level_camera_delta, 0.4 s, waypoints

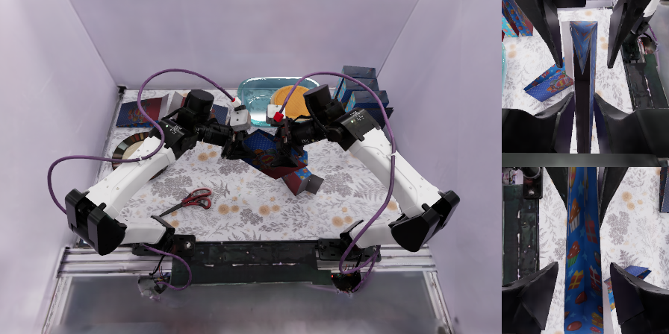R 70 649 414, -83 56 3, 4 1 100, 64. L 18 645 418, 95 32 -4, -4 0 -100, 24. Camera 942, 1 87 49, 100 -1 0

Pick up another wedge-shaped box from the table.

R543478486496496497499 L500499500500500500476
